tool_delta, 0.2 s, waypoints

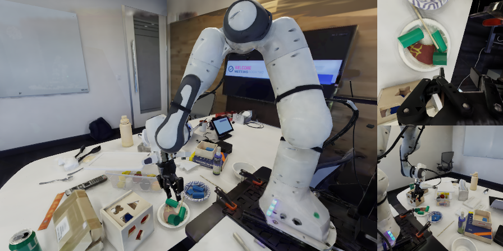R -43 515 541, 25 95 -21, 73 -32 -60, 53. Camera 658, 1 34 94, 100 -3 0

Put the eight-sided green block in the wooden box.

R495487498500501499499
